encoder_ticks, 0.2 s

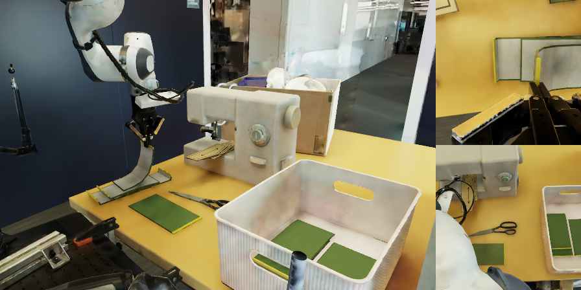R joints 9 39 26 -98 -22 134 -44, 578 353 136, 2 1 -100, -100 2 -2, 3. Camera 73 -566 493, 63 70 -33, 75 -66 0
2150,2489,2339,930,1795,3570,1543,3

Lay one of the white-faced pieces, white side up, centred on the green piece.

2105,2334,2389,821,1861,3515,1530,0
